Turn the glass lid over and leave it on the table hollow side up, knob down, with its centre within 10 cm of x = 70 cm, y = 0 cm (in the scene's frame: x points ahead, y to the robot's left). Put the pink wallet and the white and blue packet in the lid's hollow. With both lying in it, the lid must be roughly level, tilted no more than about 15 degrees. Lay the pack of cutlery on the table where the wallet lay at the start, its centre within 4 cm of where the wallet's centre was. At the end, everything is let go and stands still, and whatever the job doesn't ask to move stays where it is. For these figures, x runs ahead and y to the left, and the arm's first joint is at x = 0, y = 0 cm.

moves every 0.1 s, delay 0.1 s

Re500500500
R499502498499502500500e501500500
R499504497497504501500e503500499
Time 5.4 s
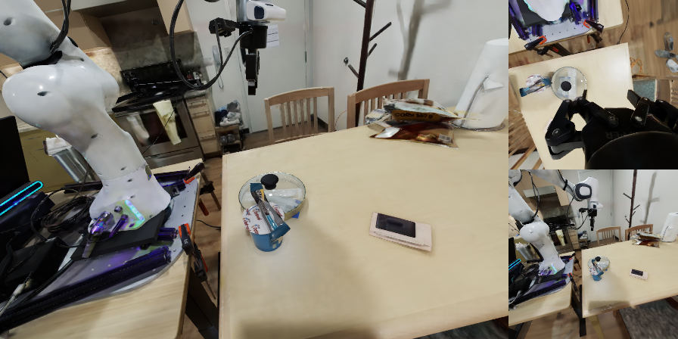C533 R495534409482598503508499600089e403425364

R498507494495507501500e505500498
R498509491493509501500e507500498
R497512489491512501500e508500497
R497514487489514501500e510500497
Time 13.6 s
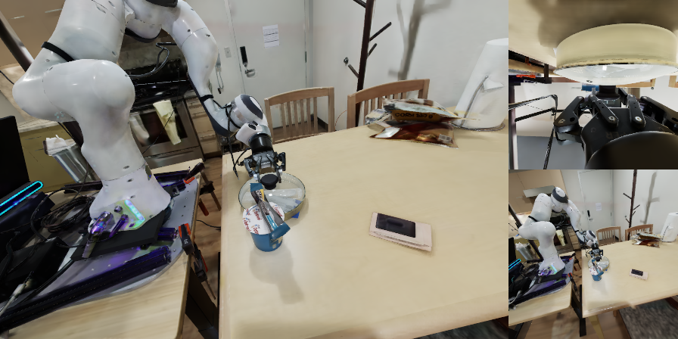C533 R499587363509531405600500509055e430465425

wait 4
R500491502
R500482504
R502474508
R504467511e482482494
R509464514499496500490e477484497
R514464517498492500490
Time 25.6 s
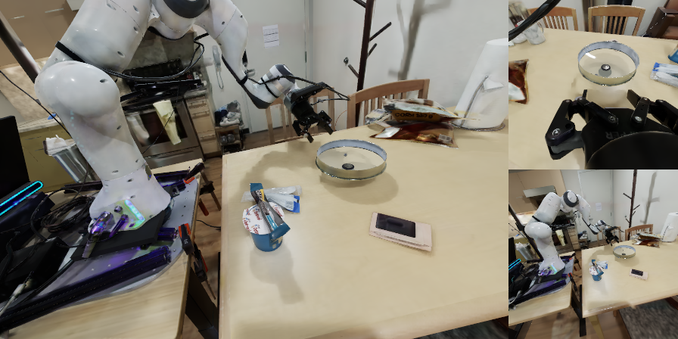C533 R554582417535560428409503459089e453470414

R485511497505499506500
R486514499503499505500
R489512501503499504500
R493507501502499503500
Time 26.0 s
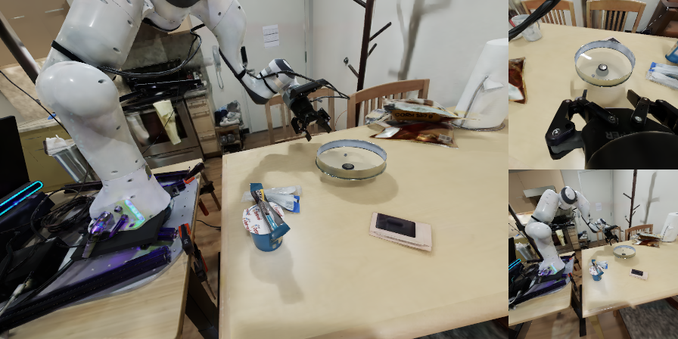C533 R551585416533563430409501458089e453466411

R497502501
R499498500
R500496500
R501496500
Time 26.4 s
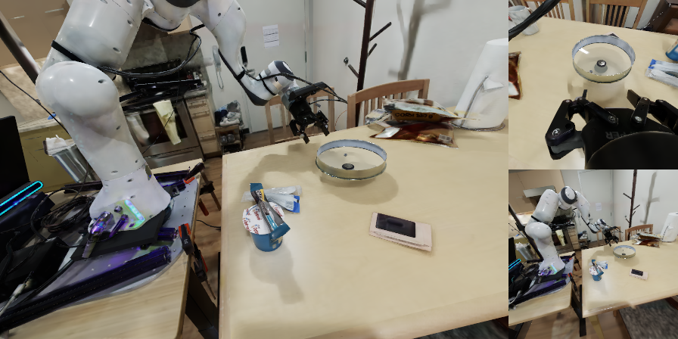C533 R550586416532565431409500458089e453466411

R501497499
hold
hold
hold
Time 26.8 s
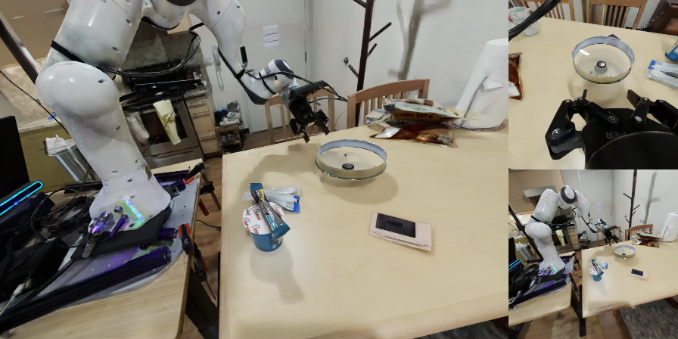C533 R550585416532564431409500458089e452465411

hold
hold
hold
hold
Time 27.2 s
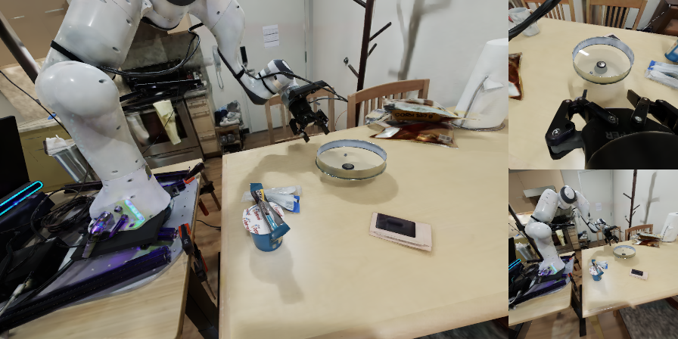C533 R550585416532564430409500458089e452464411

hold
R503487492505503501500
R505473484509506501500
R508473470512508502500
R509478459513508502500
R508488452513508502500
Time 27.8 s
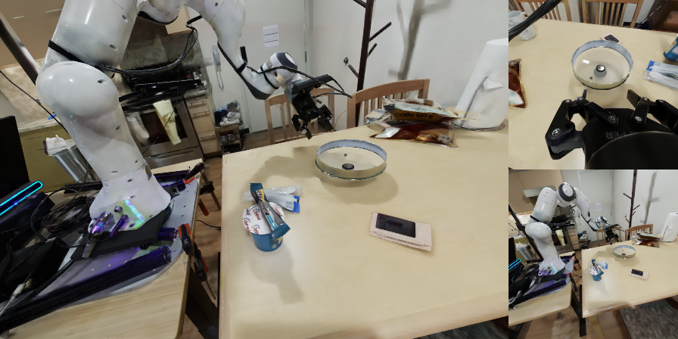C533 R553579410528570434407503464089e453460406

R506496450513508503500
R504500452513508503500
R505500454513507503500
R502499469509505502500
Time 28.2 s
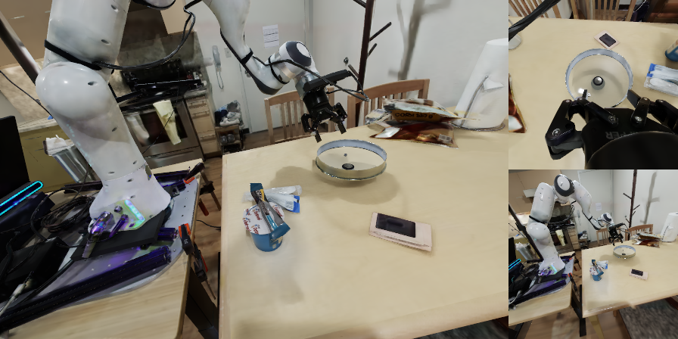C533 R557578395521578441404505473089e455455397

R503498469509505502500
R504498468510505502500
R506499462511506502500
R505498469509505501500
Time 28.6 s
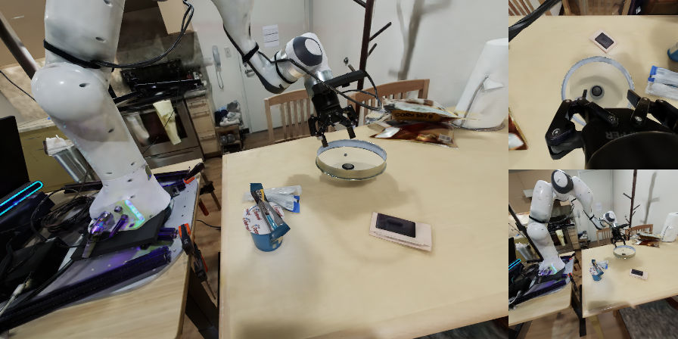C533 R559579384516584448402506479089e457452391

R505498466509505501500
R505498466510505502500
R506498462511506502500
R505498471509504502500
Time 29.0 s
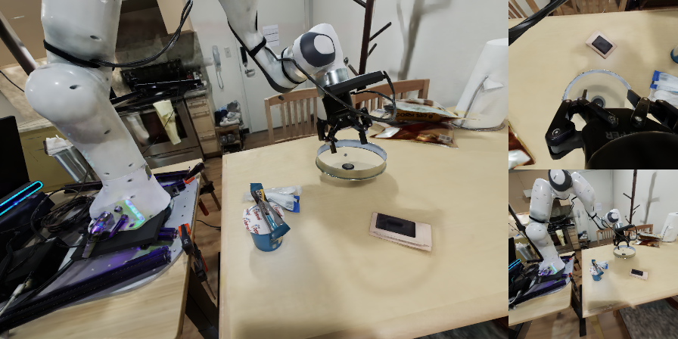C533 R561578373513588454401507487089e459451384

R506498470510505502500
R506499470511505502500
R507500466512506502500
R506499473509504501500
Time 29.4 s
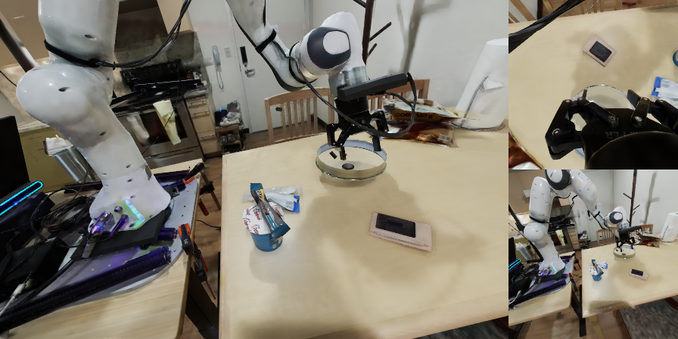C533 R563578361509592462400507494089e461450378

R508499471509504501500
R510499471510505502500
R512499467512506502500
R512499474509504501500
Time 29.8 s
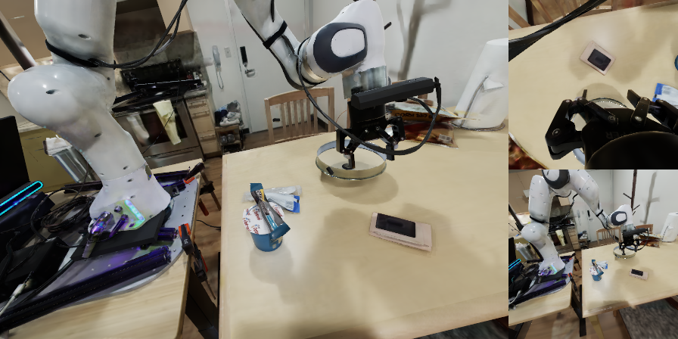C533 R565578351506595471400507501089e462450371

R513499470509504502500
R514501470510505502500
R515503466512506503500
R513504473509504503500
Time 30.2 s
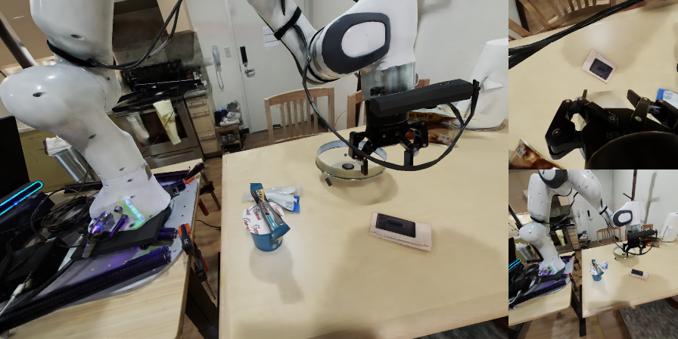C533 R568576340505598480401507507089e464451363

R513507470509505503500
R514509471510505504500
R514510472510505504500e516522468
R513509477509504504500
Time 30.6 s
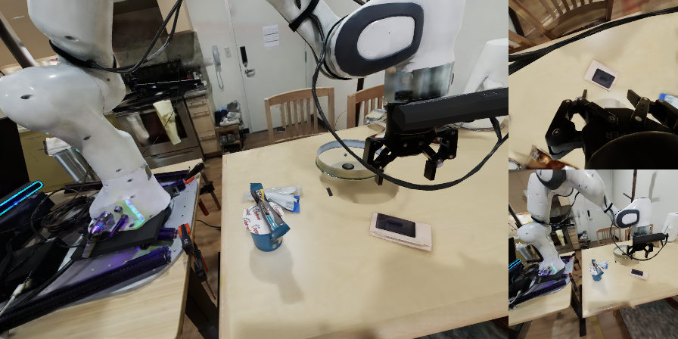C533 R570577329504599488401505514089e466453357

R511516485508503503500
R509521494507503503500
R508523500507502503500
R507523502506502503500
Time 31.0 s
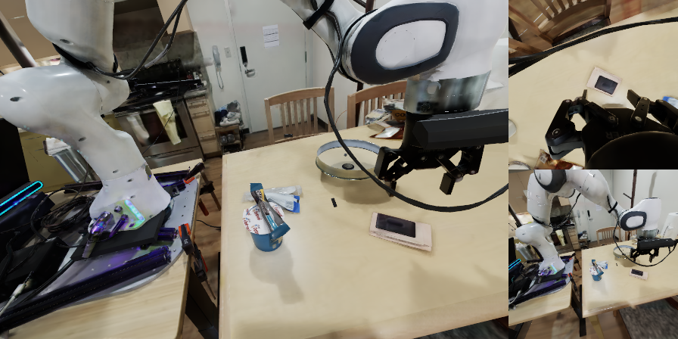C533 R571580324503600493402504518089e468456351

R507520502505501503500
R507517500505501503500
R506515500505501503500
R506514499505501502500
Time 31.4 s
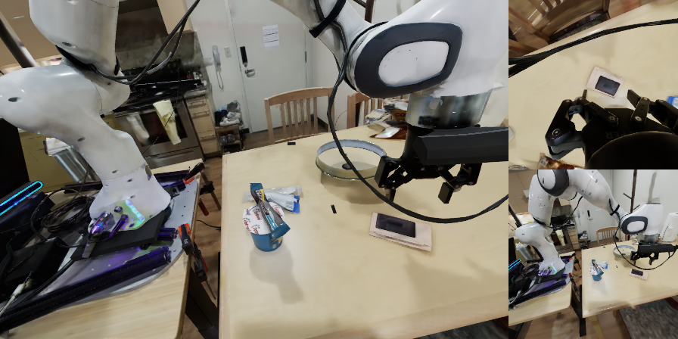C533 R572584324502600496402503520089e470459350

R505514499505501502500
R505512500504500502500
R505509501504522502500
R505507503504543502500
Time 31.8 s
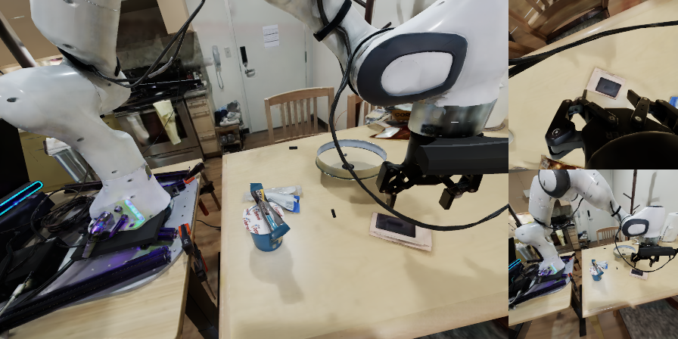C533 R572586323502600498403502523089e471461349

R504505502503561502500
R503505501501569502500
R503505503501572503500
R503506504501573503500
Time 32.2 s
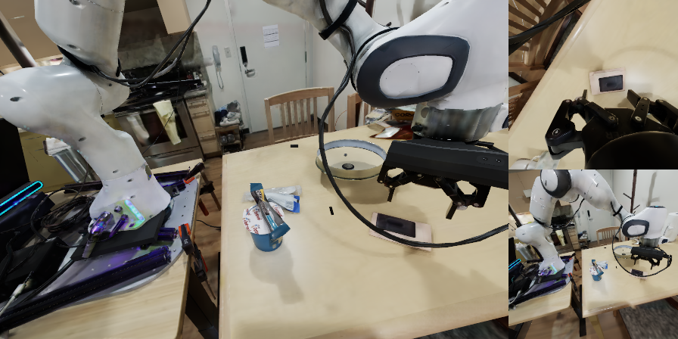C533 R573586323503600500439501579089e472461352

R502506504501574503500
R502506502501574503500
R502507501501574504500e508512512
R502507501501574504500e508513511
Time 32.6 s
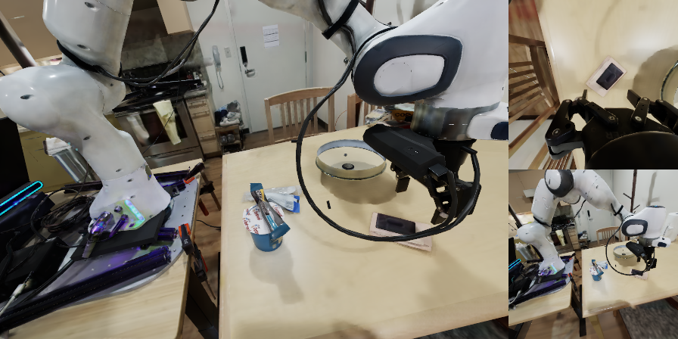C533 R573586323503600500510500600089e473462357

R502507501501553504500
R501507501501531503500
R501507502500514503500
R500507502500507504500
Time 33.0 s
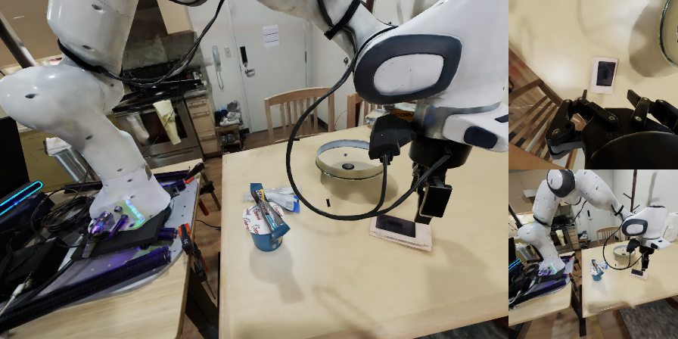C533 R573586323503600500550498587089e473463359

R500507502500504504500
R500507502500503504500
R501506501500501503500
R502505500
